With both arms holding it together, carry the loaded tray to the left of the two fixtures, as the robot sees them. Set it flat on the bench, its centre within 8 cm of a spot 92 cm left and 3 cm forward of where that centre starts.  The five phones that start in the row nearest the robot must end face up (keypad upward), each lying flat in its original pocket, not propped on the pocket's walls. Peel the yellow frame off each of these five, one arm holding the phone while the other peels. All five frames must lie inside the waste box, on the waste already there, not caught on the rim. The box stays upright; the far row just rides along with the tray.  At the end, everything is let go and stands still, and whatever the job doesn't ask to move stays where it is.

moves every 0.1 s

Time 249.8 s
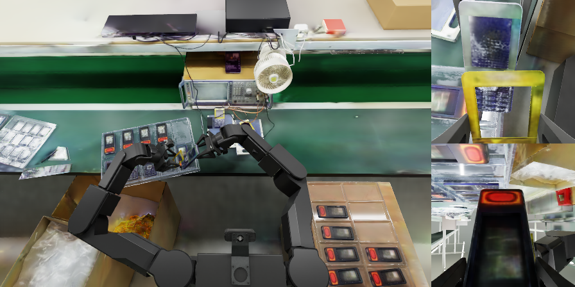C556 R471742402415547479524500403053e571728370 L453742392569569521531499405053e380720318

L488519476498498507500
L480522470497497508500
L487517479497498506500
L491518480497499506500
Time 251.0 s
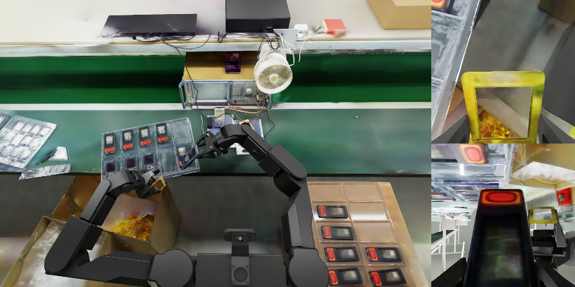C556 R471742402415547479524500403053e571728370 L431757369547585525547501411053e372719289

L486519476496498507500
L481522470496497508500
L486517479497498506500
L491517480496499505500
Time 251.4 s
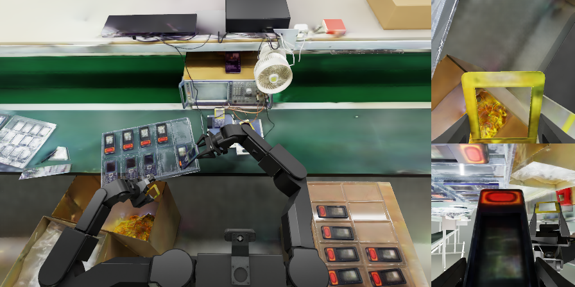C556 R471742402415547479524500403053e571728370 L424762361539589525551502414053e372718280

L486520476496498506500
L480524470495496507500
L487516480497498505500
L491518483497499505500
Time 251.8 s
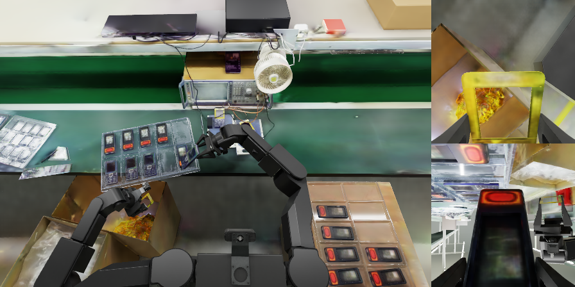C556 R471742402415547479524500403053e571728370 L416768354530592525556504417053e373716272

L486523481497498507500
L481528474495497507500
L488518482496498504500
L491520487496498504500e502490497
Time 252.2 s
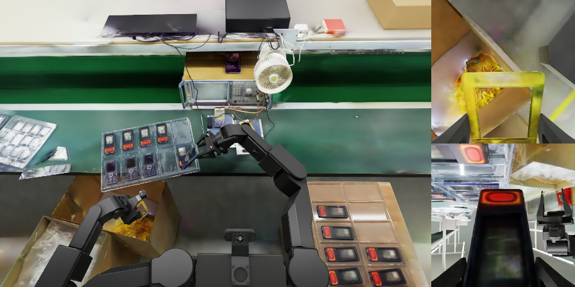C556 R472742402415547479524500403053e571728370 L409776348522595523560506420053e374715267

L486527489497498506500e502489500
L481530484495497507500
L488516491498498504500
L489522495497498503500
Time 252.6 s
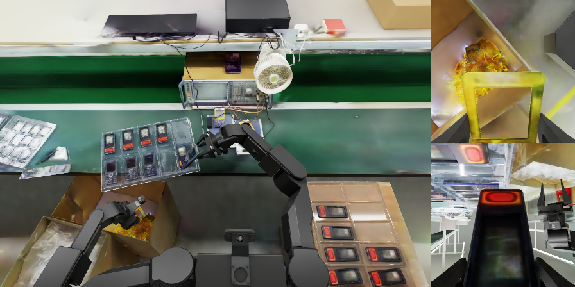C556 R472742402415547479524500403053e571728370 L404784345515596522562508422053e374712266

L483531499497497505500
L481538498495497505500
L490526499496499503500
L494526505497500502500
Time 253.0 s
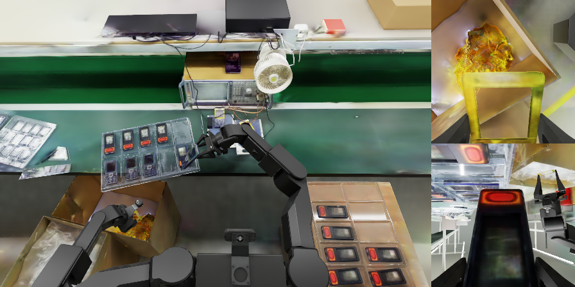C556 R472742402415547479524500403053e571728370 L397793344509598519565509425053e374713269

L490531510498499503500
L488539510496498503500
L493527506497500503500
L493526508497500502500
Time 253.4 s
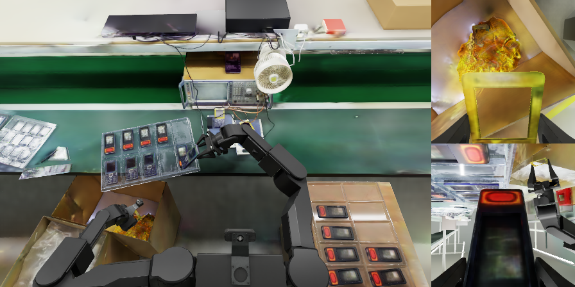C556 R472742402415547479524500403053e571728370 L393804349505598519567511427053e373716278

L492531513498500502500
L491539515497500503500
L496527509497500502500
L494526509497500502500
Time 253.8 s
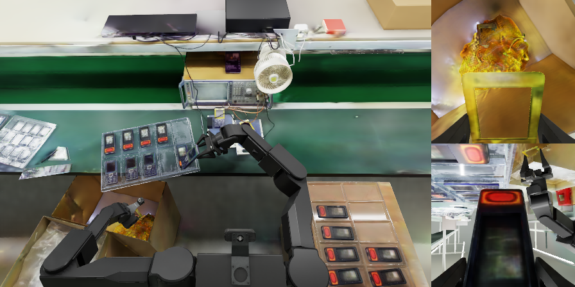C556 R472742402415547479524500403053e571728370 L390814355503598518568512428053e372720288

L492530514498500502500
L492538517497500503500
L496527511498500502500
L495527509498500502500
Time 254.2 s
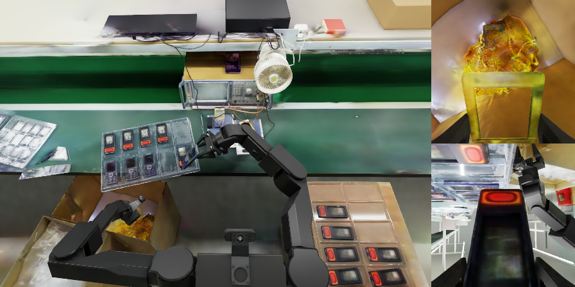C556 R472742402415547479524500403053e571728370 L387823361501598518569512429053e373725297

L493532512498500502500
L493540515497500503500
L497528510497501502500
L496527508497501502500e505521517
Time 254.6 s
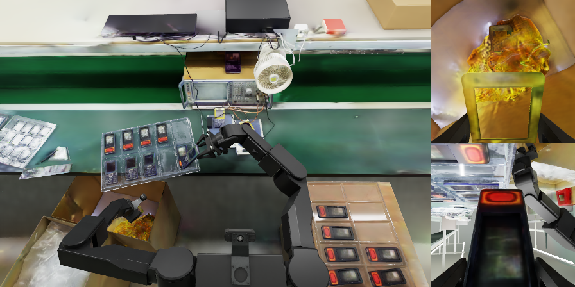C556 R472742402415547479524500403053e571728370 L385833366498599516569513429053e375731307

L494533511e507526520
L495540516499499502500
L500525514
L499526510
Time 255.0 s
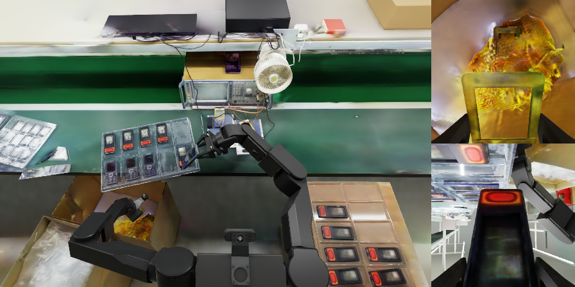C556 R472742402415547479524500403053e571728370 L383844371497599516570514430053e378739314

L496533509499500502500
L494542510497499503500
L503531506
L500531502
